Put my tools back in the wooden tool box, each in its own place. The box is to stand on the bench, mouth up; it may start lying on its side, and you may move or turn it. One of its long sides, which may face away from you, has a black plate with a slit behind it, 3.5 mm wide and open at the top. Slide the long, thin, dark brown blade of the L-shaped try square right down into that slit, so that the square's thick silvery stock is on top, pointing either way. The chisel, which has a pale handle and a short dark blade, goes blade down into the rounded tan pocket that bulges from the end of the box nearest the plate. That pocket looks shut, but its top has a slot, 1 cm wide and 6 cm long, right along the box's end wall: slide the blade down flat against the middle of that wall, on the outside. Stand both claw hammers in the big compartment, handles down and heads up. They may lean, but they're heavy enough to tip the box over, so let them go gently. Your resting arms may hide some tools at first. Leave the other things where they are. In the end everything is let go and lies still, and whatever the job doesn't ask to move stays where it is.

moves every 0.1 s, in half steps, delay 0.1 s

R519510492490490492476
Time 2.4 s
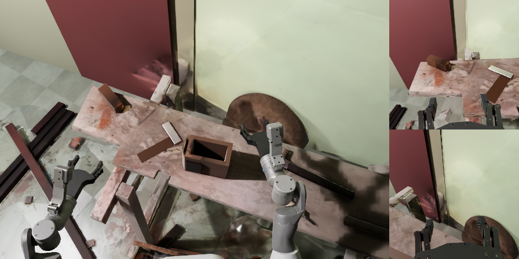C561 R549742388481523596598498520073e569772259 L415747357523524594597501476073e409768225

R538520487481480483476
R559526477478478480484
R555534465478478480500
R536524477487488486500
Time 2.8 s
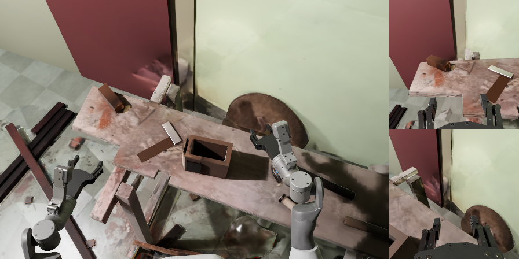C561 R554747384471537588594492535049e583768260 L415747357523524594597501476073e409768225

R533528471485490486500
R532536455479484486500
R536530465483488487500
R534530463481490487500
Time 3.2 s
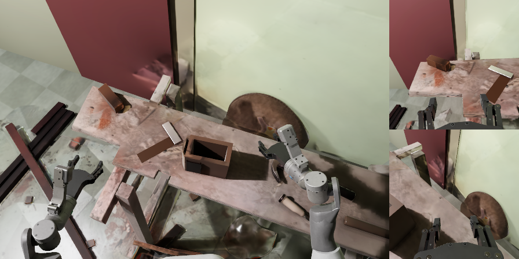C561 R561752377466550580589488545049e598760257 L415747357523524594597501476073e409768225

R534534451475486486500
R532524462481490487500e562444484
R532524462481492485500e560438483
R533532447474488482500
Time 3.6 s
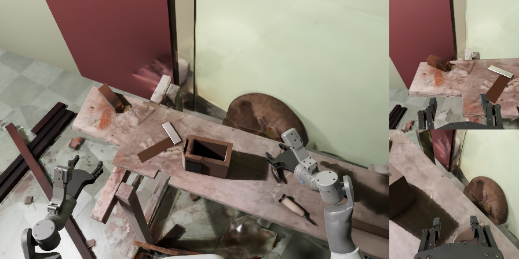C561 R566757369465563569583488554049e609750254 L415747357523524594597501476073e409768225

R527526458479490488500
R526524456481492487500
R528530442475488486500
R526522452479490488500
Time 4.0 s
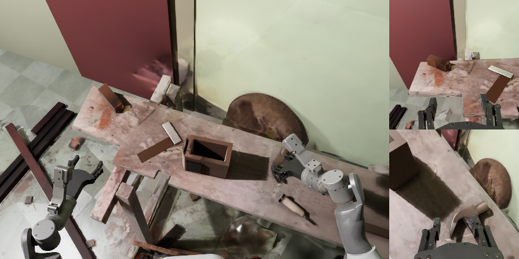C561 R571762359466575556578489562049e618739251 L415747357523524594597501476073e409768225

R528522454481492487500
R528526442477490486500e534418484
R529520448479492486500e528418487
R533520447479492484500
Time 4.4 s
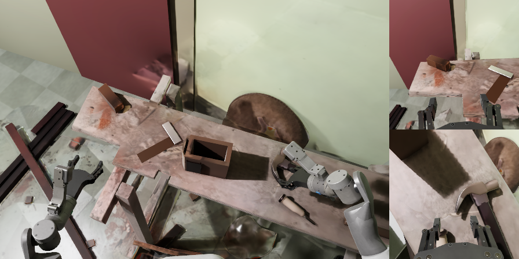C561 R576766349470585542573492568049e624725248 L415747357523524594597501476073e409768225

R527522438477490486500
R528518444479490488500
R518512466488494492500
R515510473491496494500
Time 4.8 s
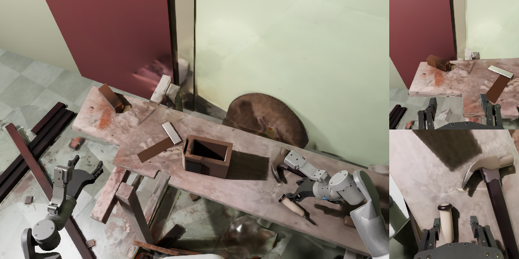C561 R582769338475593528568495574049e627713246 L415747357523524594597501476073e409768225

R513508469489496494500e503478493
R513508469489496494500e503478495
R511508473491496496500
R509508480493498495500
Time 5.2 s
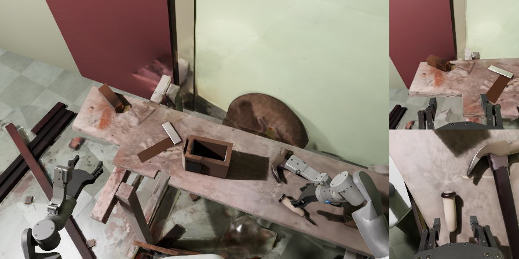C561 R585771333479595521566498575049e628710245 L415747357523524594597501476073e409768225

R505504485495498497500
R507504484495498497500
R505504485496498499500
R503504485496498499500e501488496
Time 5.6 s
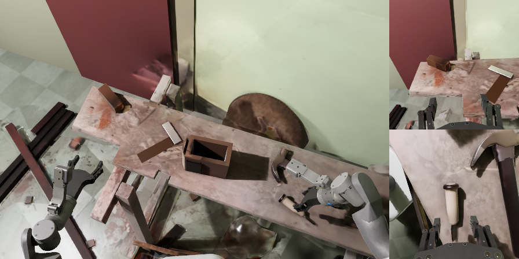C561 R586772330481597518564499576049e628710244 L415747357523524594597501476073e409768225

R504504487496498499500e502484498
R504504491
R501504496
hold
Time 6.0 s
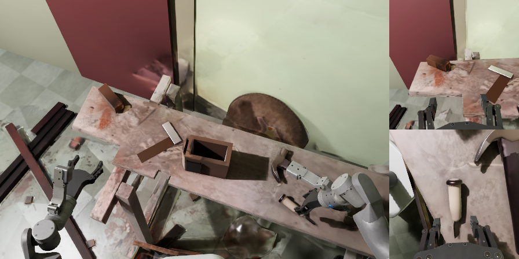C561 R587772328481597515564500577049e628708244 L415747357523524594597501476073e409768225

hold
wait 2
R497530505502500502500
R494556509
R494554503500498502500
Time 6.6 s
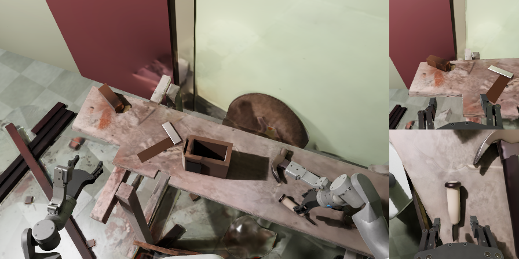C561 R586776329481597517564499577049e628708244 L415747357523524594597501476073e409768225

R497544505
R493538507
R497536505
R499528504
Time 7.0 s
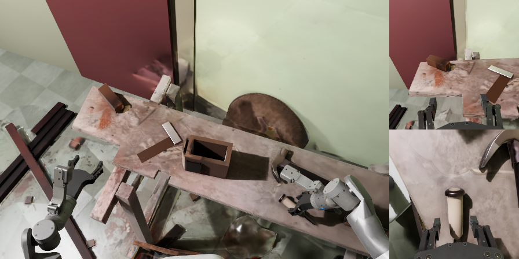C561 R584785330479596517563500578049e628704247 L415747357523524594597501476073e409768225

R500526500
R502520498
R502516498
R498516500
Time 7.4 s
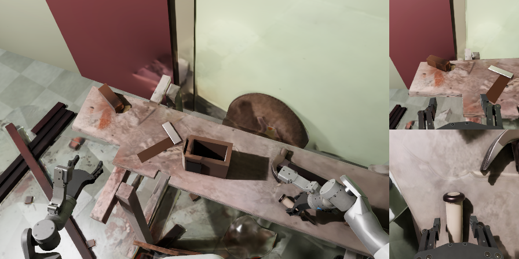C561 R584789331480596517563499578049e628699250 L415747357523524594597501476073e409768225

R498518500
R500516498
R500512500
R498506500
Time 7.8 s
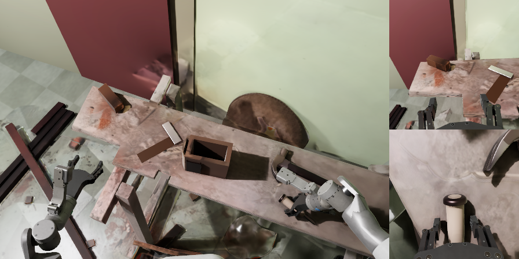C561 R584792331480597517563500578049e627696253 L415747357523524594597501476073e409768225

hold
hold
hold
R500498502500500502460
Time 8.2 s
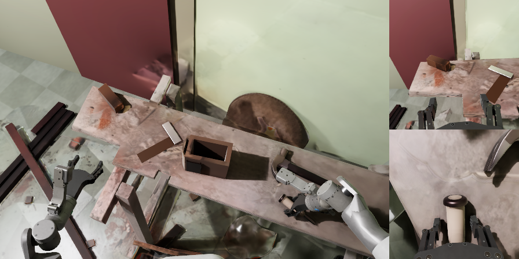C561 R584792331480597517563500578049e627696253 L415747357523524594597501476073e409768225

R500500500500500502460
R500500500500500500463
R500498500500500500476
R500500500500500500476
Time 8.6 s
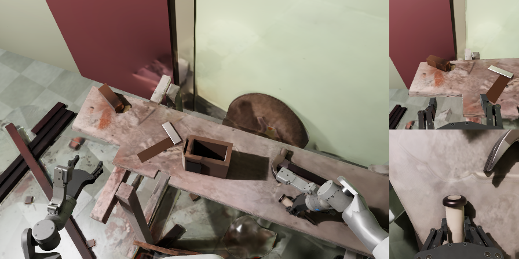C561 R584792331480596517563500578026e627696253 L415747357523524594597501476073e409768225

R500500500500500500476
R492466503
R487432506
R468408522516504511490
R453400531528506521490
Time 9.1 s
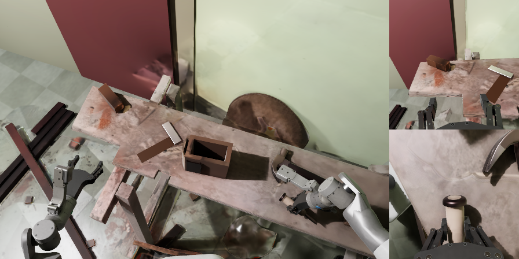C561 R582784331480596517563500577026e627699251 L415747357523524594597501476073e409768225

R431400535532508529490
R428400542533508524490
R424408543531506523490
R422412541530506521490
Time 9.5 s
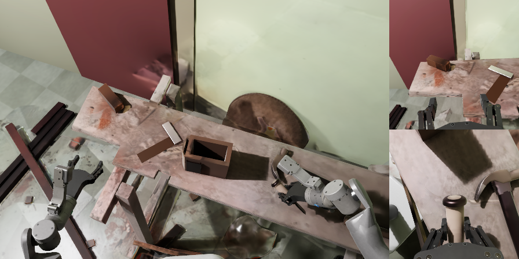C561 R570766338466586537568495573026e627716243 L415747357523524594597501476073e409768225

R420418541528506519490
R412420541528504521490e495516529
R410422543528504519490e495506538
R414430542525506516490
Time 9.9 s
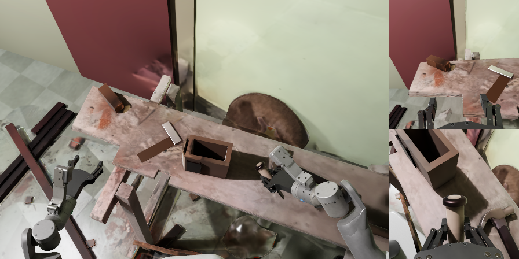C561 R553750347456572555573492568026e625724247 L415747357523524594597501476073e409768225

R406432542526504520490
R400428543526502522490e464560568
R413442536522502518490e469538561
R429454532521502512490
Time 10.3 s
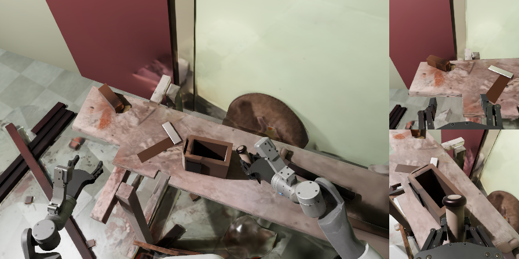C561 R536738355451555568577490563026e620733258 L415747357523524594597501476073e409768225

R434462527517502513490
R454474517510500510490e487504529
R455474519512502510490e493494526
R453474529516506509490
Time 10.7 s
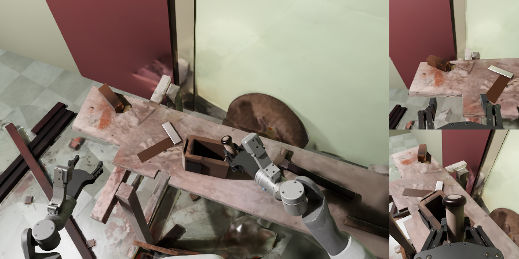C561 R525731360448544574579490561026e614739266 L415747357523524594597501476073e409768225

R434472527517502515490
R454480517512500510490
R455484519512502510490
R447480530517506513490e463522531
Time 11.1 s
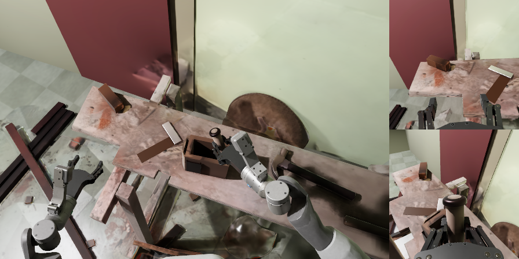C561 R515726365448532579581490558026e608742272 L415747357523524594597501476073e409768225

R430480529519504517490e453528533
R456490516512502510490
R454496515512502512490
R446492528519506517490
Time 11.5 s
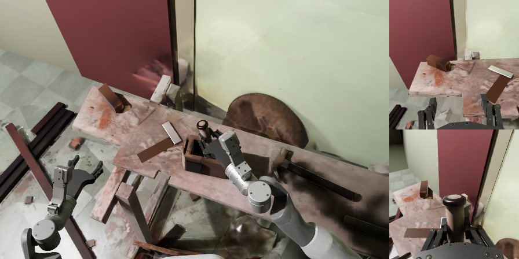C561 R505723370448517584584491554026e601747277 L415747357523524594597501476073e409768225

R443502521515502516490
R449512520517502515490
R453514523521506516490
R456524514515502514490
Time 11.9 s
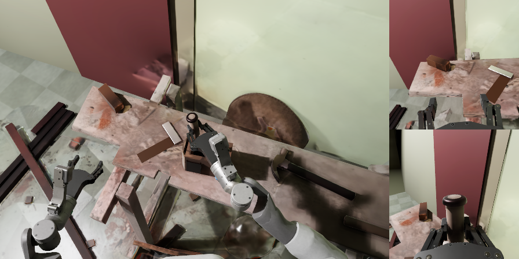C561 R496721375450498587587493549026e593752279 L415747357523524594597501476073e409768225

R473530509508502509490
R485530507505502505490
R487532505
R489524504502500502490
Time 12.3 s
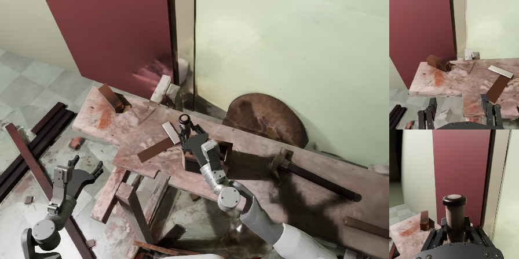C561 R491726377452489587588494548026e588756279 L415747357523524594597501476073e409768225

R490518502
R492518501502500502490
R492516501
R492518501500500502490
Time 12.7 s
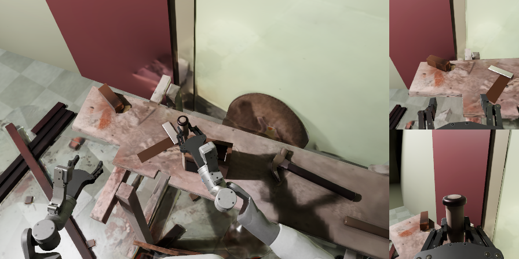C561 R489729378453487587588494547026e587757278 L415747357523524594597501476073e409768225

R492516501503500504490
R494510501
R496508499
hold
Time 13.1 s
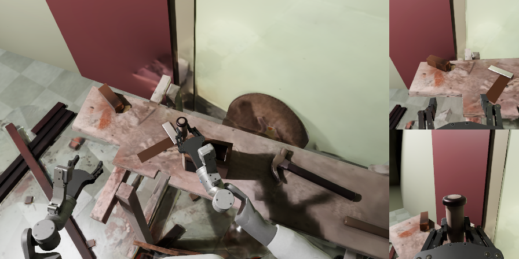C561 R488731379453485587588495547026e586758278 L415747357523524594597501476073e409768225

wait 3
R502504500
R506508499
R506516501
R504522501
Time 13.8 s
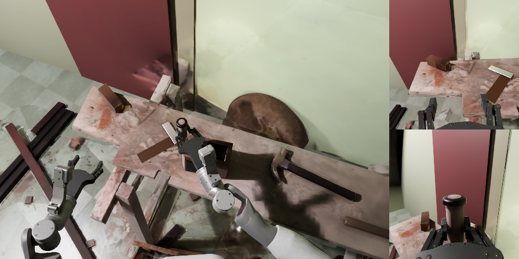C561 R488732378453485587588496547026e586759277 L415747357523524594597501476073e409768225

R500516502
R504514499
R506514499
R506518499
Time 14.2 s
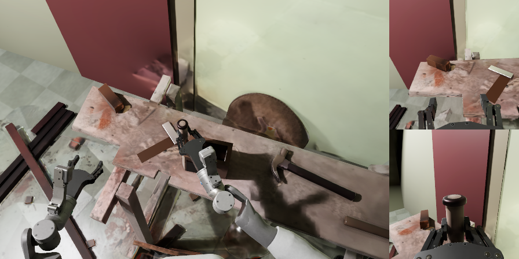C561 R489735378453485587588496547026e586759277 L415747357523524594597501476073e409768225

R504512501
R502512502
R502514502
R500514500
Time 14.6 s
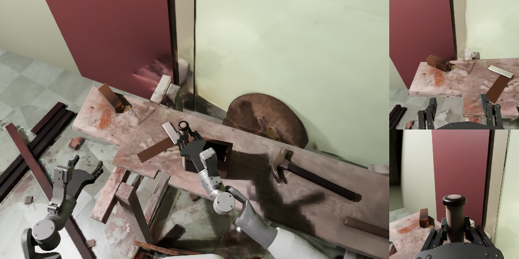C561 R489737378453485587588495547026e587759276 L415747357523524594597501476073e409768225

R500508500
hold
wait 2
R500514500 L513494526496496501492
R500526500 L528488552491492504492
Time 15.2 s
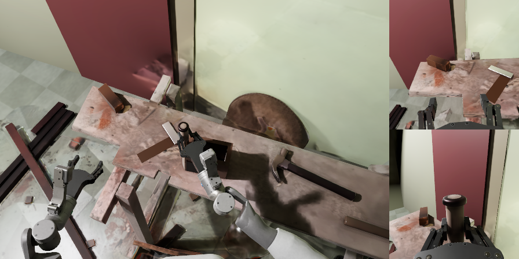C561 R489739378453485587588495547026e587759275 L415747358522525594597501477072e409768227

R500526500 L531482545494496503494
R500522500 L531490547492500501500
R500530502 L531508555484500503500
R500538502 L538508564482502503500e485482594
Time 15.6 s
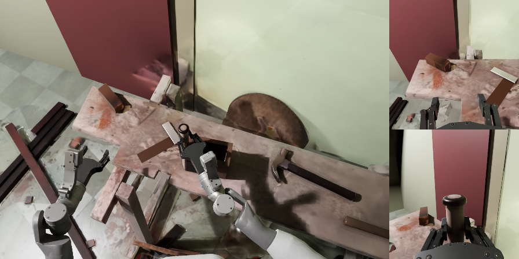C561 R489741378453483587588495547026e587760274 L420747367519533592598501480065e409769241

R500534502496500499526 L536514564480502504500e484474590
R500506500498500500526 L532522563479504506500
R500500500498500500522 L532526561479504506500
R502500502500500500506 L533528559479502506500
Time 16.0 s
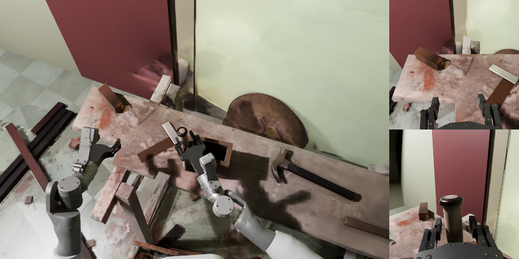C561 R489746378453485587588496547048e586761274 L427752379519547586598500478065e406764258

R502500502 L535532555479500508500
L530532553478500512500
L539532548477498510500e487438574
L543530543479494510500
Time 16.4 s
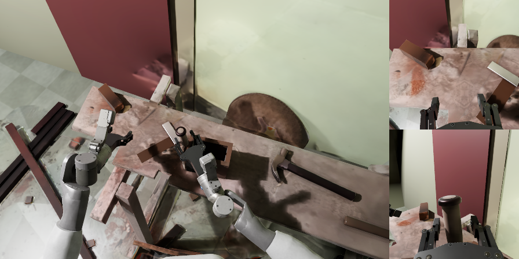C561 R489746378452485587588496547050e586761274 L435759390517561577598500478065e403754273

L548530540481494510500
R511504484 L563528531483494505500
R520506466 L566526524482492503500
R524508455 L571526519482492503500e559482554
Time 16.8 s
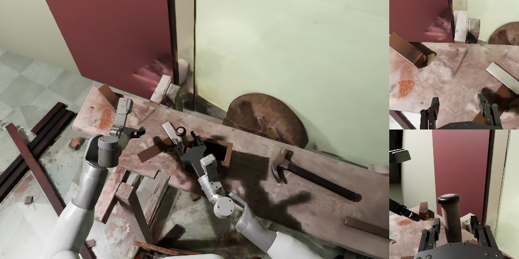C561 R491746376453485587588496547050e588760272 L445766396510572569599502484065e408747285

R519494460 L570522515486492503500
R516480466 L573520511488492500500
R515470469 L576522506487492498500
R524470485 L578518504489494496500e547476532
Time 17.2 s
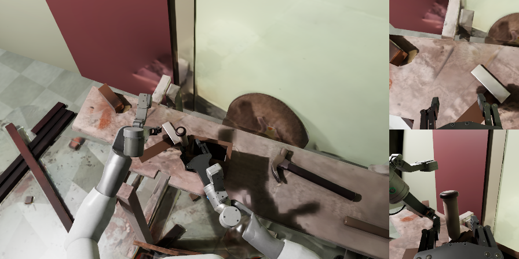C561 R494744369453485587588495547050e594759268 L458771399504579561599503490065e421745294

R528472499 L578514504491494496500e534468530
R534470508e519490490 L566512504492494501500
R541464515e523486492 L547506501494498501500
R551460523 L518502501
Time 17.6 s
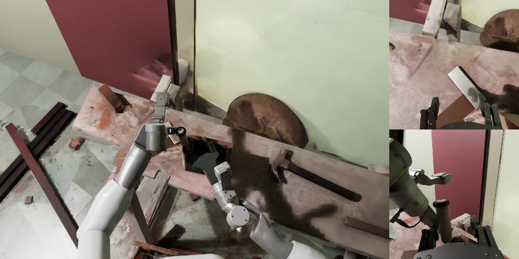C561 R500739369452485587588496548050e598757266 L472774399504583556600500494065e429741299

R551460525 Le477476508
R552458529 Le469470510
R552460529 L489496504
R548462528 L496496501
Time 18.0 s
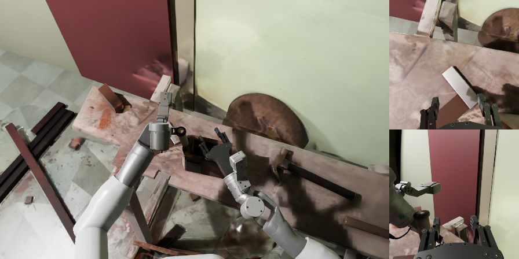C561 R510732374452486587588496548050e604752265 L473774399504583556600500494065e428738301

R532476518
R526484518 L502504498e475470507
R526488518 Le471464509
R528486517 L487496505
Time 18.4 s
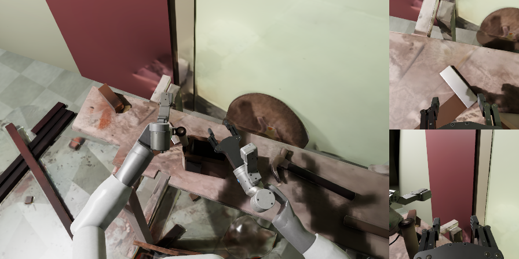C561 R517728378452486587588496548050e607749266 L474774399504583555600499494065e426736301

R521486512
R516490511e500500498
R514492510e500502498 Le481472506
R514496508 Le479470506
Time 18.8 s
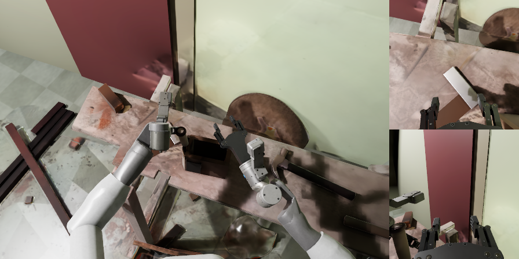C561 R521725381452485587588495547050e608747266 L474774399504583556600499494065e425734302

R511496506 L492498503
R514496508
R509496506
R505498503
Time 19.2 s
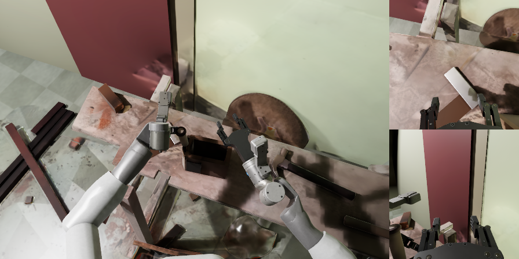C561 R523725382453485587588496547050e609747265 L473774399503583556600500494065e423731303

Le491484504
Le490484502
L494498501
hold
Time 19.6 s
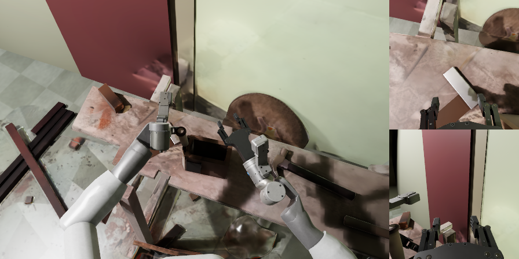C561 R523725382453485587588496547050e609747265 L473774399503583556600500494065e422729303

hold
hold
hold
hold
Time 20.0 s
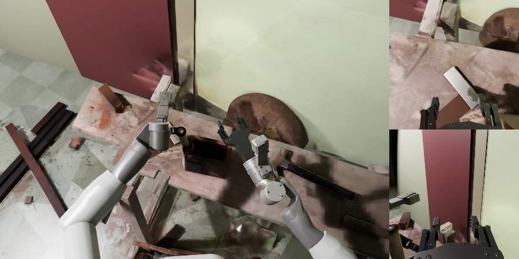C561 R524725382453485587588496547050e609747265 L473774399503583556600500494065e422729303

hold
hold
L501512508504512499508
L501524514508526499508
L491544520506526501506
